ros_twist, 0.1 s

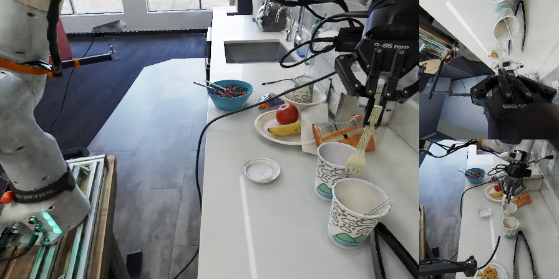R 573 -287 267, -45 -51 -73, 75 -66 0, 9. Camera 292 -540 446, 17 82 -55, 97 -23 -4

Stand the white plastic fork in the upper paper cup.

twist: {linear: {x: 0.018, y: -0.016, z: 0.003}, angular: {x: -0.09, y: 0.06, z: 0.00}}
gripper: {position: 0.000}
